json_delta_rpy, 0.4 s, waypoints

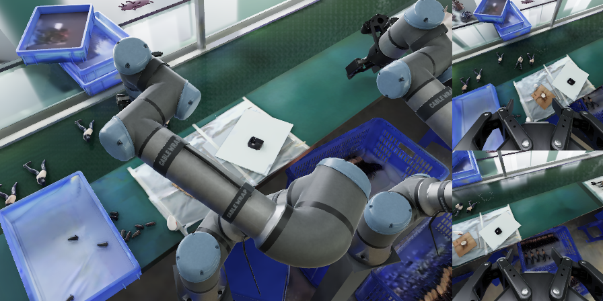R 380 -328 425, 47 1 -88, 7 -100 3, 87. L 374 339 424, 46 -1 -89, 1 -100 1, 88. Camera -396 299 1096, 64 -16 -76, -24 -97 0

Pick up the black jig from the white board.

{"right": {"position": {"x": 45.4, "y": 55.3, "z": -44.6}, "rotation": {"roll": -2.9, "pitch": 10.7, "yaw": 26.0}}}
